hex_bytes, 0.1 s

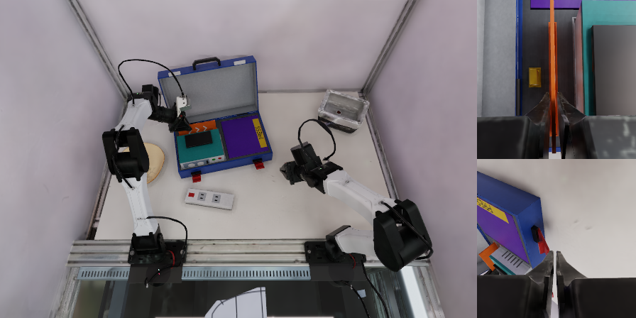R 146 870 456, -13 81 57, 18 58 -79, 0. L -227 860 654, 80 58 18, 22 0 -98, 4. Camera 962, -2 86 50, 100 3 0

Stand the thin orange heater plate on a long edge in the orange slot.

800800800800800800FFF800800800800800800FFF
